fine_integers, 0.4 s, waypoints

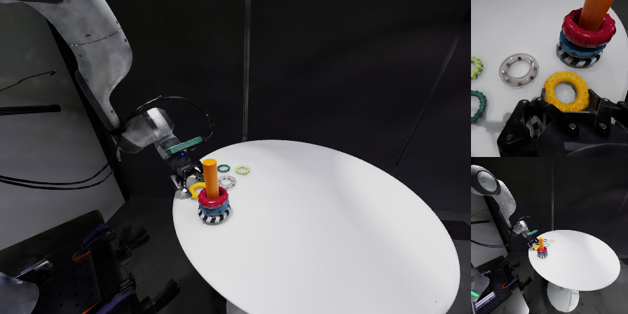R 498 45 11, 12 -69 -71, -98 -18 0, 80. Camera 255 -416 428, 60 64 -48, 72 -69 -2
49843,4501,1104,19342,-16212,7993,7955

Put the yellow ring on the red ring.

49472,4195,6960,19327,-16212,7999,6420
